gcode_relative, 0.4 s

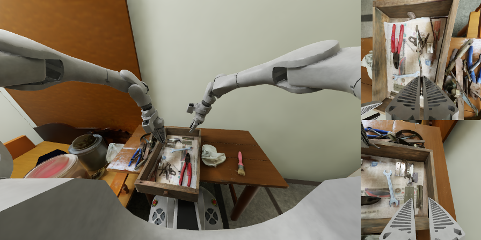R 400 -53 121, 21 32 -93, 98 -13 18, 40. L 262 138 129, 2 -25 -97, 4 97 -24, 6. Base. Camera -239 22 582, 86 1 -51, 0 -100 -1

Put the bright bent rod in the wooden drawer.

T1 G91 G1 X0.0 Y0.0 Z0.0 A0.0 B0.0 C0.0 S40.3
T2 G91 G1 X-23.8 Y-46.0 Z-23.3 A0.4 B0.4 C-3.1 S1.6
